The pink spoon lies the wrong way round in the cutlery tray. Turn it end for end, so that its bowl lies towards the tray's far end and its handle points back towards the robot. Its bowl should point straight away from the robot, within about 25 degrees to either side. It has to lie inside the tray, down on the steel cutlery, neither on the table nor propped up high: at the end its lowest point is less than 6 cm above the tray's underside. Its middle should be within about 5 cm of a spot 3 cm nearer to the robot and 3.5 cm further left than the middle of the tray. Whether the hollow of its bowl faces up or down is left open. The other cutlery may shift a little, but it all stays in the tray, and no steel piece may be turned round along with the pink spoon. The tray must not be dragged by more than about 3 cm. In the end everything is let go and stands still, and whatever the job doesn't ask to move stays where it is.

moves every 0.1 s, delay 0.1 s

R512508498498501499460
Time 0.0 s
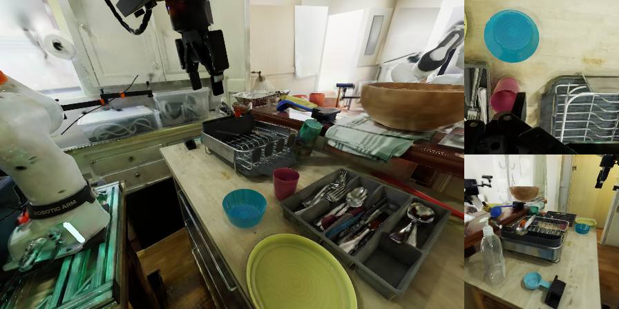C525 R489511351508598515438493578088e365439324

R523516497496501499460
R535524495494502498460
R543531493492503498460
R547533491490503498460
R539524492492503499463
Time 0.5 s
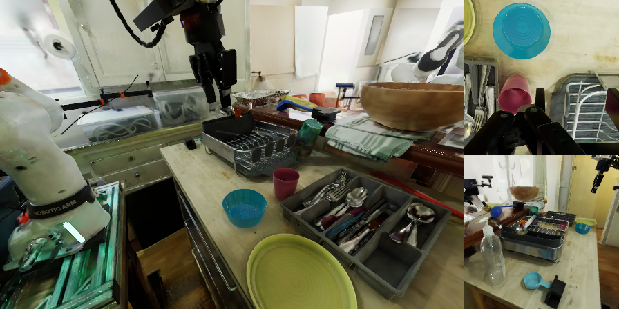C525 R496517351510599512439497579053e370437327

R540521491492503499472
R542520490492503498481
R546523489491503497490
R538518490492503498500
R539521490492503498500
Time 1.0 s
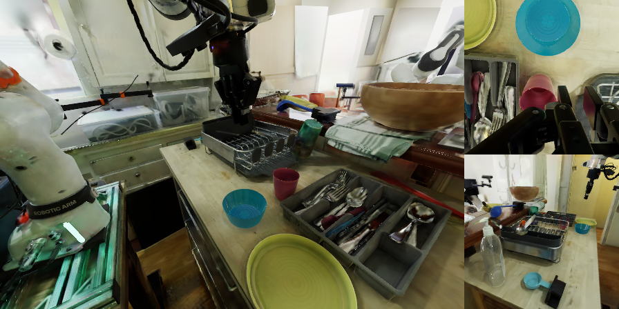C525 R508527349511599503441504580020e383435333

R542522490492503498500
R546525489491503497500
R539520490492503498500
R540523489492503498500
R542524489492503497500
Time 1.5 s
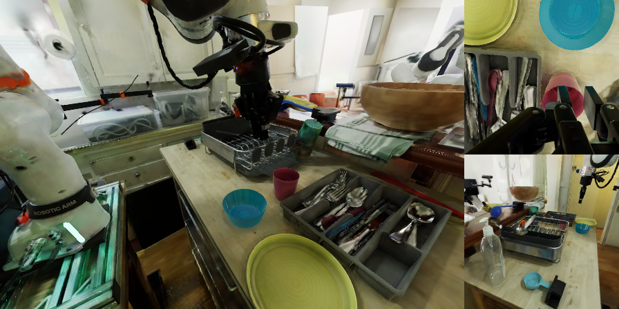C525 R519536347513599496443511581020e396435339

R545527487491503497500
R537521489492502497500
R538523488492503498500
R540525487492503497500
R544528485491503497500
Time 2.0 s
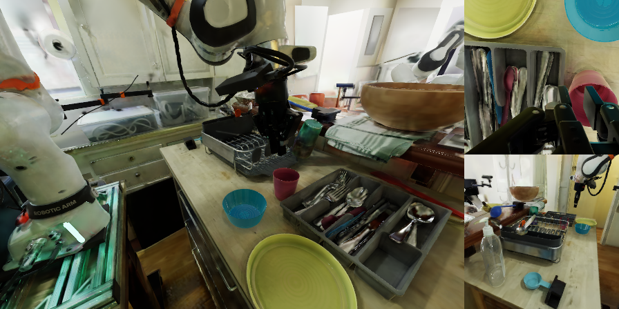C525 R529545345514598488445518582020e409438345

R537523487492502497500
R537526486492503497500
R538527485492503497500
R540528484491503497500
R535524486492502497500
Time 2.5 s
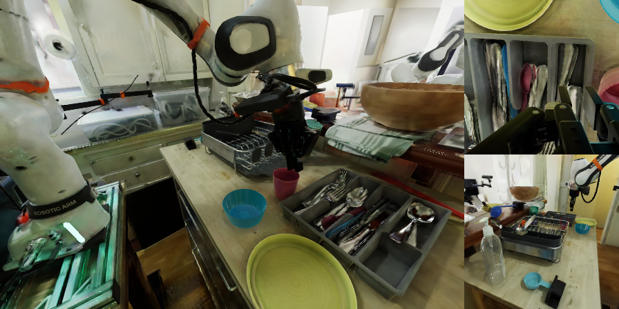C525 R539556342516597480448525581020e420443350

R532523486493502497500
R528520487494502497500
R525517487494502497500
R523514488495502497500
R521511490495501497500
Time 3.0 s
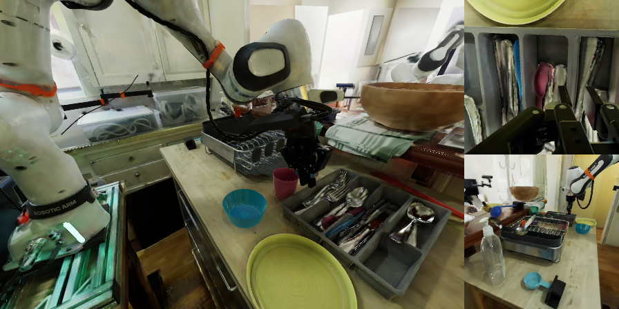C525 R547565338516595473450531581020e430449354

R519509491496501497500
R517507492496501497500
R516506492497501497500
R516505492497501497500
R515506492497501497500
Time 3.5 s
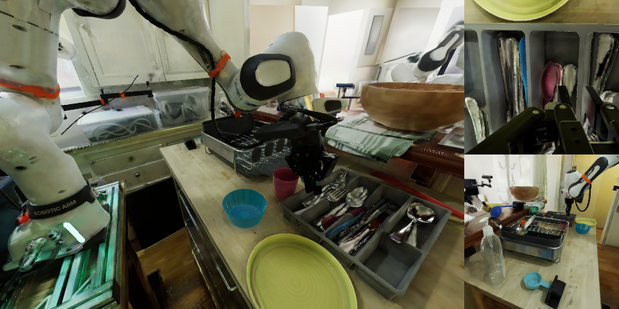C525 R550569337517594470451534580020e434452356

R514504493497501498500
R512502494498500498500
R511500495
R510498496
R509498496
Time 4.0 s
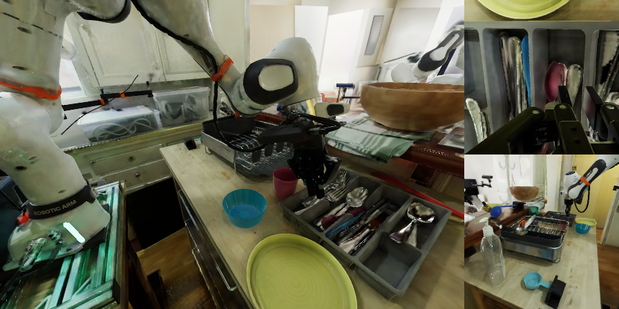C525 R551570336517594469451535580020e435453356

R509498496
R508499497
R505500498
R503501500
hold
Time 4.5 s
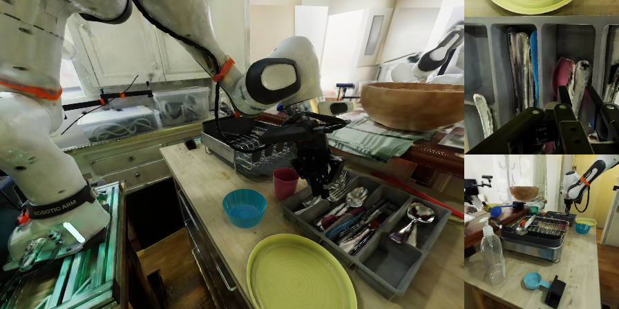C525 R553570335519593468452537579020e436454356

hold
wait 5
R501506497
R504513495500501500500
R506522492
R508527491500502500500
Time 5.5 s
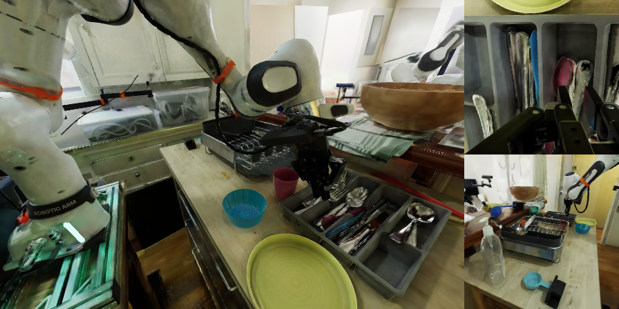C525 R554572334519593468452537580020e438455356

R509528491
R508520495
R507517497
R506513498
R505512499
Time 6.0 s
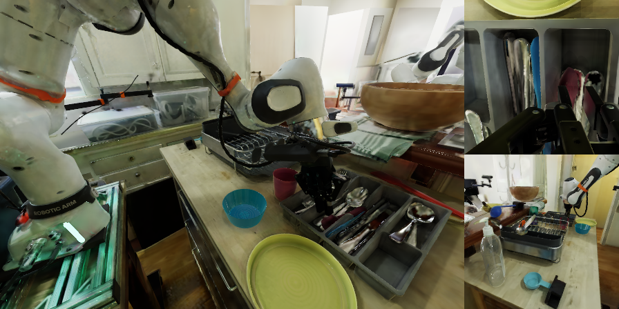C525 R555579331518593467453538580020e442459357

R504510499
R504510499
R504510500
R504510500
R504510500
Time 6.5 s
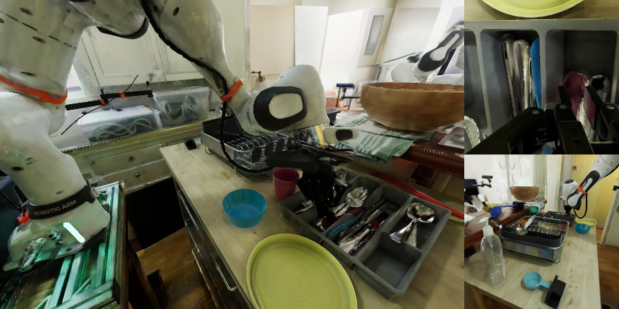C525 R556582329519592467453538579020e444461357

R503509500
R503506501
R502504502
R502502503
R502502503
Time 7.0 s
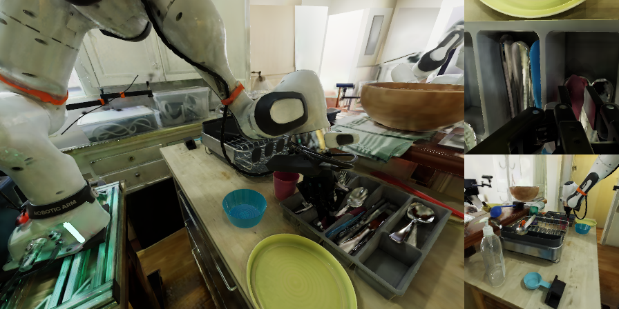C525 R557585329519592466453538579020e445463357

R502502503
R502502502
R501502501
hold
hold
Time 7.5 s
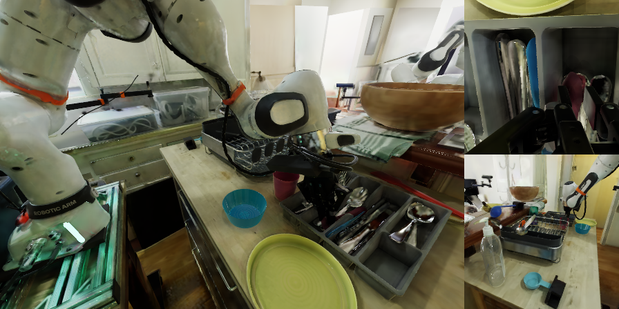C525 R557585329518593468454537581020e445463357

hold
hold
hold
hold
R500499499
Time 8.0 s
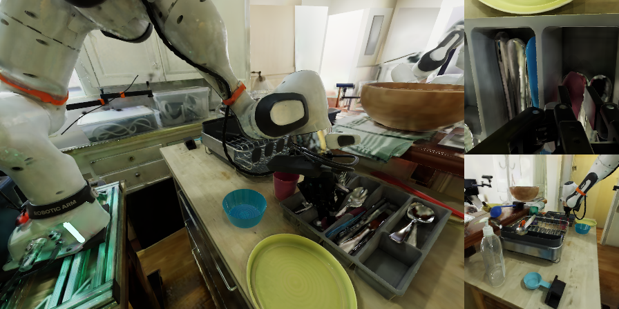C525 R557585330518593468453537580020e445463357

R500499499499502500492
R501499498499504500492
R501499497499505500482
R500500498499506500488
R499500499499505501489
R497501500499505501490
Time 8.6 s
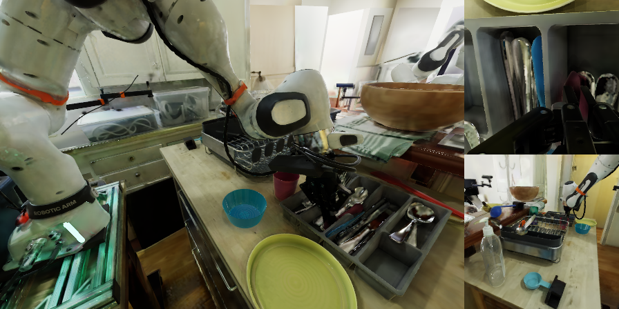C525 R558585329519593468455537581010e446463357

R496498500499504501490
R495496500499504501490
R494490500499503501490
R492484499
R492475501
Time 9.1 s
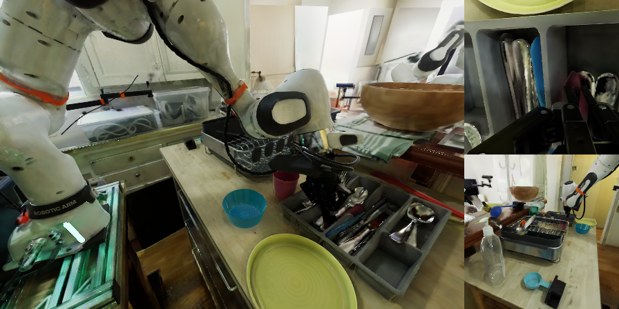C525 R558584329518593467457537582009e445463357

R492466502
R495457508
R498452513
R496462512
R494475508
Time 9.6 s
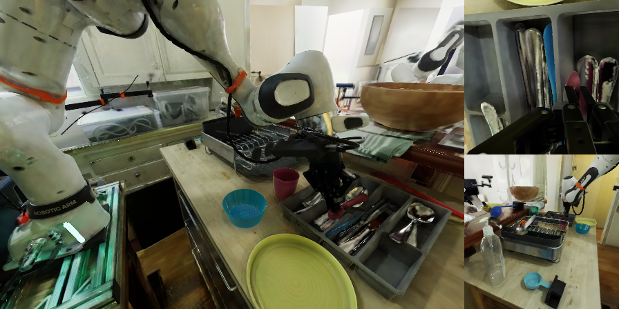C525 R560575331519593467458538583009e443461357

R491487503
R490494500
R490495499
R491495499
R492495499
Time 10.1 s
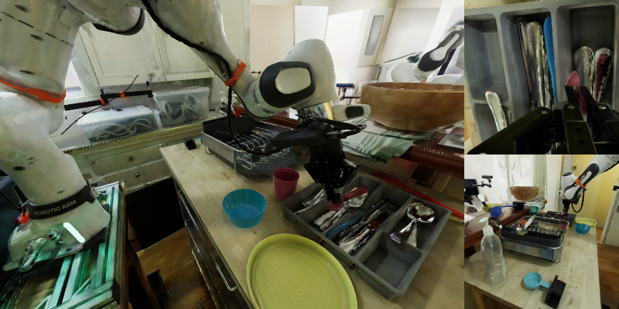C525 R560571332518593467458537583009e441459357

R493495500
R495495500
R495497500
R497499499
R498501499
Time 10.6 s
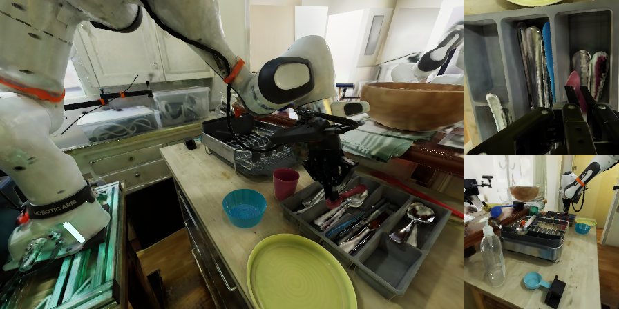C525 R558570332517593467458537583009e440458357

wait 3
R502500500
R502500500
R502500500
R502500500
R502500500
R502500500
R510497509501507497491
R518495517503515494491
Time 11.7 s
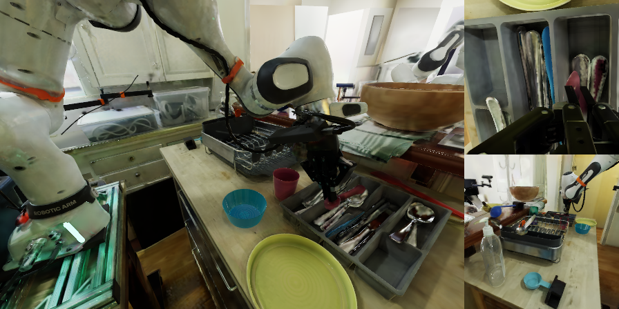C525 R557570332516593467459537583009e440458357

R525495524504522492491
R529499527504525492491
R523505520506534490491
R517509512508542487491
R511510505510552484491
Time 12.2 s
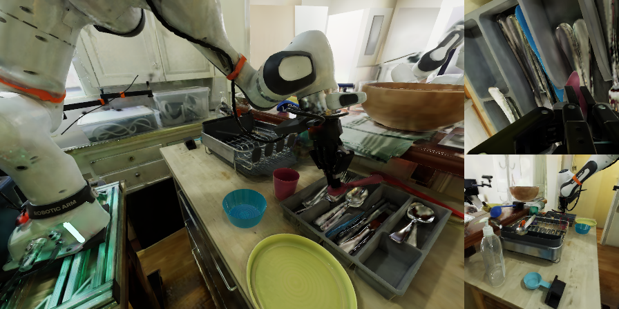C525 R563566340519592467490535593009e441460361

R508509501511558481491
R506507501512562480491
R506506502512564479491
R506506503512564479491
R506507504512564479491
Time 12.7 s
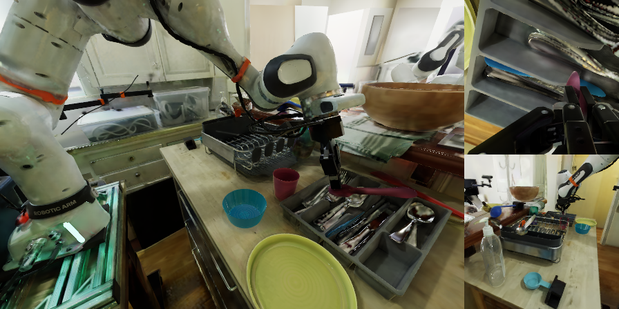C525 R564567339519593467564514575009e441463366

R505507504512565479491
R505507504512565479491
R505507504512565479491
R505507504512564478491
R505507504511560480491
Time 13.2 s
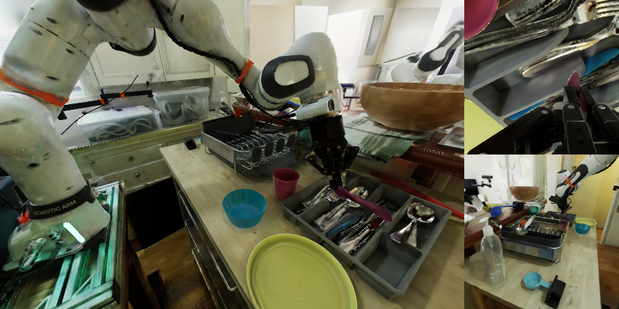C525 R564567340518593467598481502009e441466373

R505507504510557481491
R512509512509547485491
R521510521507538488491
R526515527506530491491
R528519528505525493491
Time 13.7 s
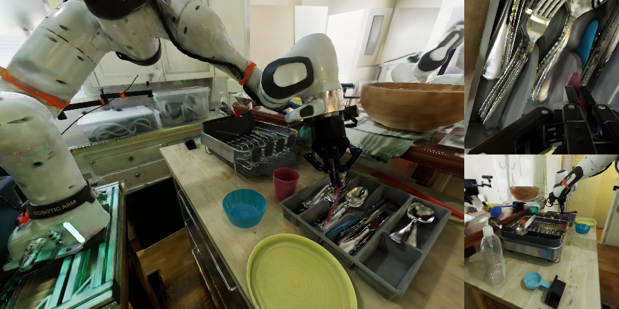C525 R566567342518592467573464442009e442470379

R525521524504520494491
R522523516505513494491
R519524510506507493491
R516522505507503493491
R514520503507501493491
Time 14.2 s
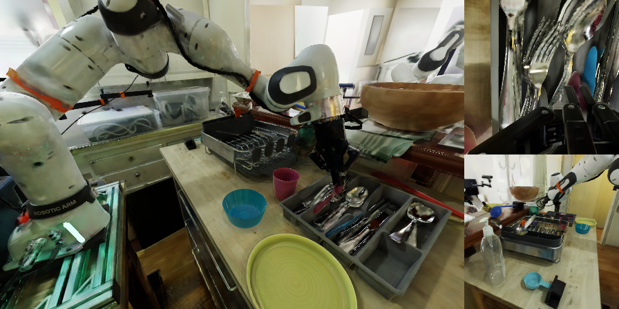C525 R572572349520592467556461427008e445478382

R510520503507500493491
R507520504507500494491
R504519505506499495491
R503518505505499497491
R503517505505499498491
